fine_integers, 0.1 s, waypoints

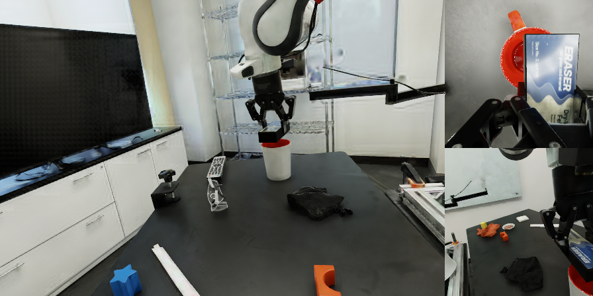R 378 -323 162, -6 -17 -98, -94 34 0, 51. Camera 371 417 344, 21 -94 -28, -97 -18 -15
37840,-32287,16181,17232,-24435,1606,5148

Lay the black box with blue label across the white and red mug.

38422,-34210,15993,17457,-24398,1500,1194
